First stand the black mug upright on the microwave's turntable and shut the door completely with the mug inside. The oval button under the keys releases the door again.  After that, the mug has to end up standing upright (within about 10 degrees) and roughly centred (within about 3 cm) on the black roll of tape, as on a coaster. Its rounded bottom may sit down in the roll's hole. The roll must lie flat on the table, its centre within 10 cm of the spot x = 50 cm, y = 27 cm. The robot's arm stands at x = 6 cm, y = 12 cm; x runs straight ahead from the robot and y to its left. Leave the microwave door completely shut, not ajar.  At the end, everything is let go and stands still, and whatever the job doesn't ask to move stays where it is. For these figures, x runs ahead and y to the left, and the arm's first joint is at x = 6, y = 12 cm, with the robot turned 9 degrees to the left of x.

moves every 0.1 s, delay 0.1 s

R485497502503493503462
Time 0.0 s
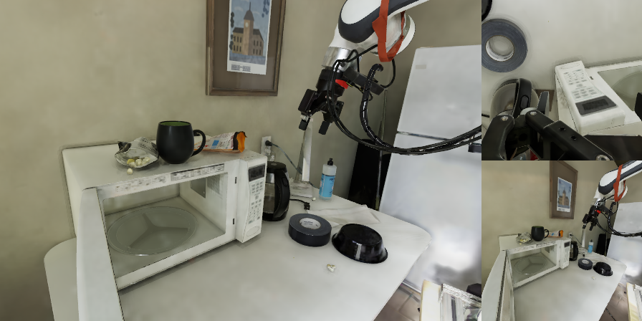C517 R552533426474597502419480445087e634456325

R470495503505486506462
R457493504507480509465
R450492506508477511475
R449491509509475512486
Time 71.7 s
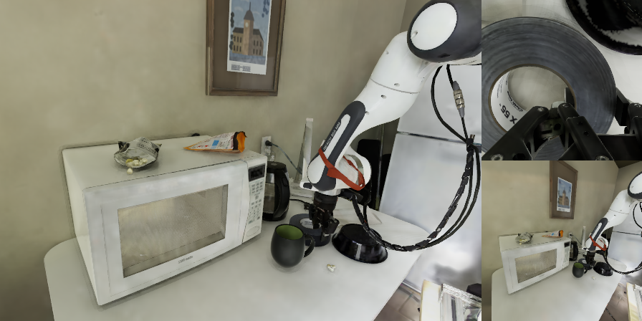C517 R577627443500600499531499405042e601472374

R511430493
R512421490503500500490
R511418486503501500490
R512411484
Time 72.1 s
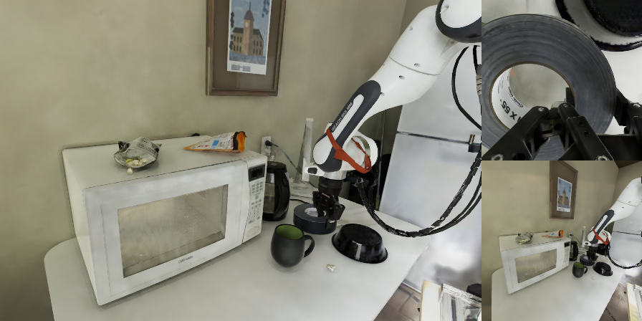C517 R579612442500600497532497405041e606465364

R509428487503502500490
R507446490503502500490
R505467492503502500490
R504480494503502499490
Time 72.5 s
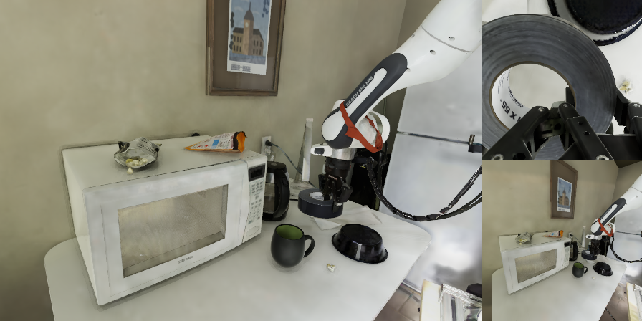C517 R581596440499600498532498405041e613459353

R503485497502502498490
R502484500503502499490
R501483501503501499490
R500485500
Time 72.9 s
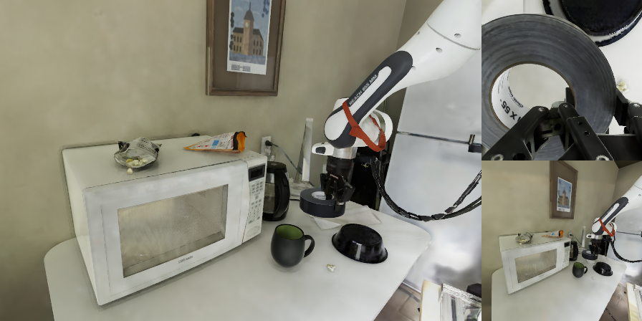C517 R582595439500600498531498405041e614459351

R500490498
R500496498
hold
R501503500
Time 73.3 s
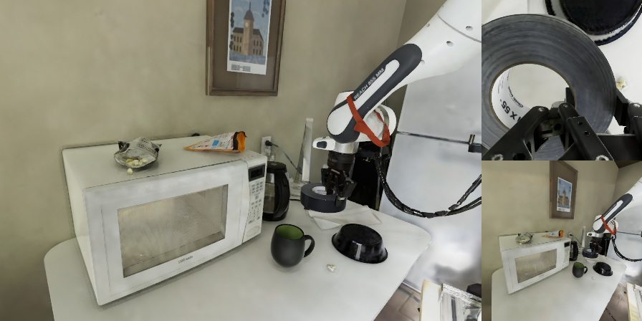C517 R581591438500600500531500405041e616457347

R500504502
R500503503
R499503503
R499502503
R499502503
R499502504
R499501504
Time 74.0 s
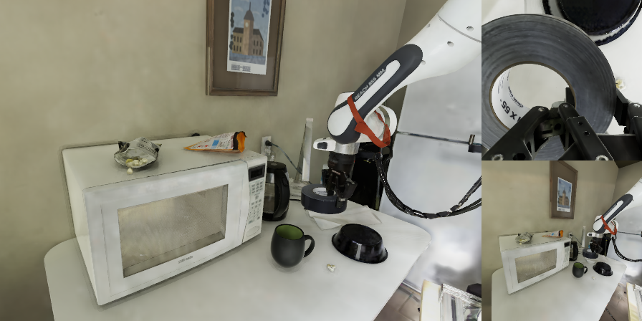C517 R582592438501600500531500405041e616457347

R499501504
R499500504
R499500503
hold
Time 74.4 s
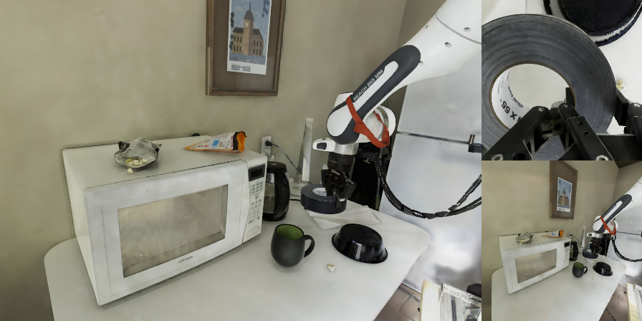C517 R582592438501600500531500405041e615458348

hold
hold
hold
R486499482
R471498465
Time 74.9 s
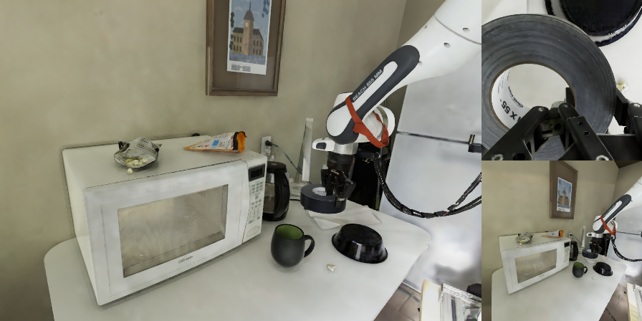C517 R581592439501600500531500405041e615458348

R458497448
R452495437
R453492433
R457490433
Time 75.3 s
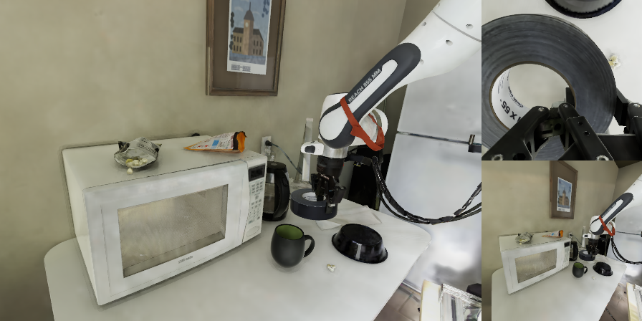C517 R569593427501600498532498405041e614457345

R460490435
R461491436
R461492437
R460492438
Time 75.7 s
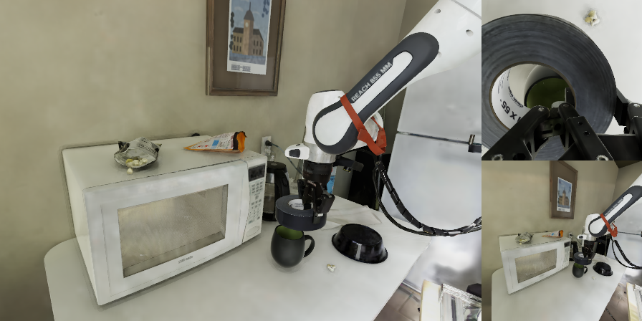C517 R554591409502600499533498406041e615456338

R459493438501502502490
R459493438500503502490
R459495438500503502490
R460497439500503502490
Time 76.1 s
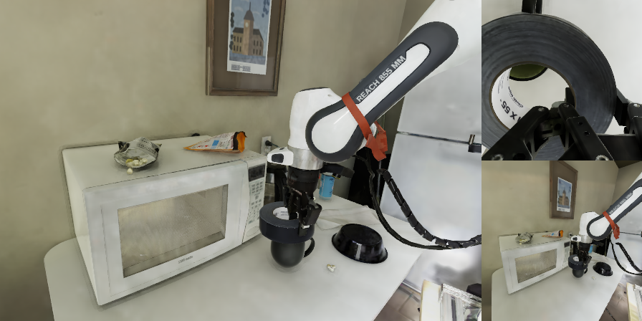C517 R539590392501600500533500406041e614455333

R464510445
R467522451
R474540464
R482554473
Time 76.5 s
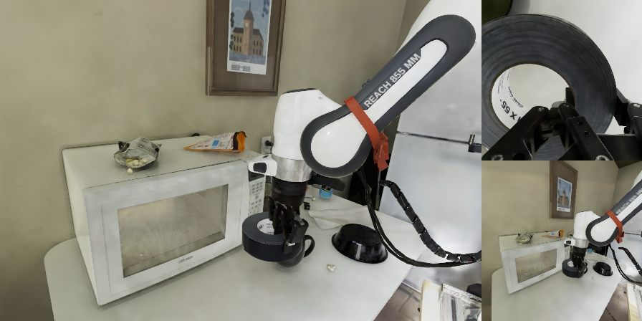C517 R528592376500600501533501405041e611456332

R488563481
R490567485
R491565486
R490562486
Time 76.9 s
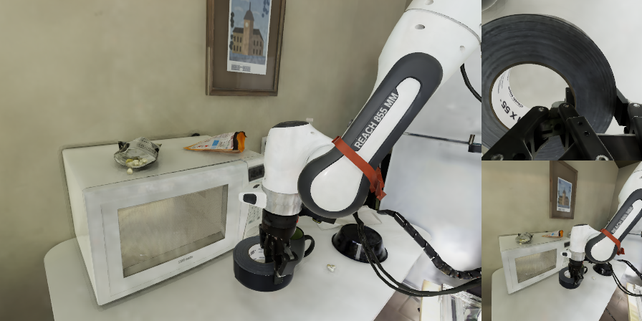C517 R524608370500600501532501405041e599460341

R491551490
R493541494
R496531498
R498525500
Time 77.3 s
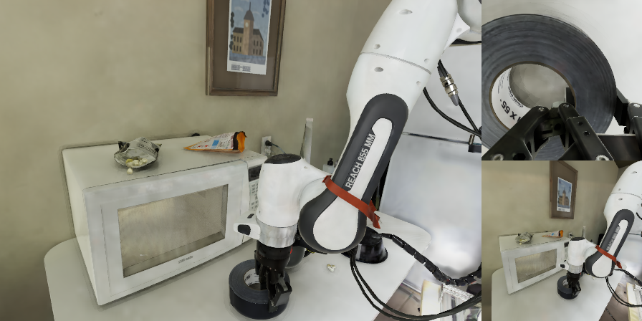C517 R521624367500600500532500405041e587466349

R499516500
R500509499
R500507499
R500507499
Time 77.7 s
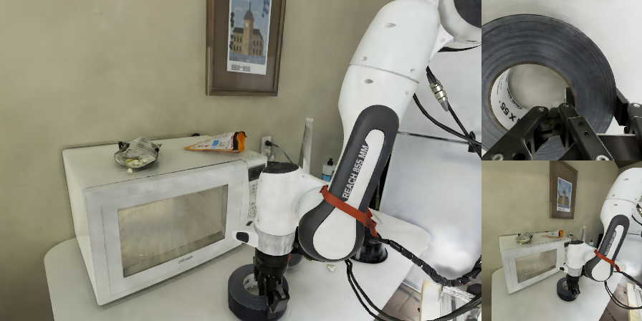C517 R521627367500600500531500405041e584468351

R500506499
R500506499
R500506499
R501506500
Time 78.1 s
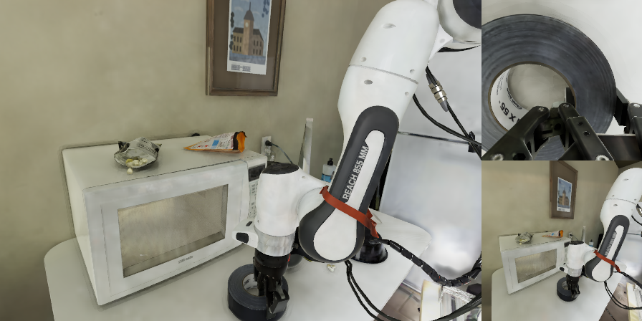C517 R521627367500600500531500405041e584469351

R501505500
R501505500
R501504500
R501504500
R501504500
R501504500
R501504500
R500504500
R501504500
R501504500
R501504500
R500504500499500499525
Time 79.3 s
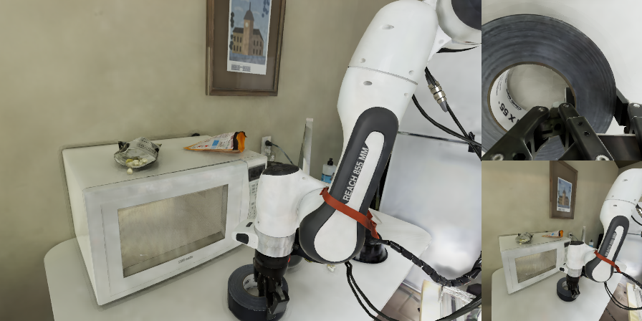C517 R521628367500600500530500405041e583469351

R501504500499500499525
R501504500499500499525
R503504499499499499518
R505503498499499499508
